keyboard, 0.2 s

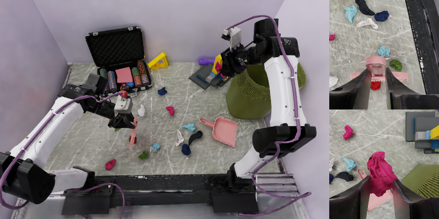R 248 532 509, -48 71 52, 71 -3 70, 34. L -105 626 315, 87 48 -11, -12 0 -99, 22. Camera 858, 2 86 52, 100 -2 0

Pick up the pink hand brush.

R> d9 r23 i2 e4 j2 x34 L> x22
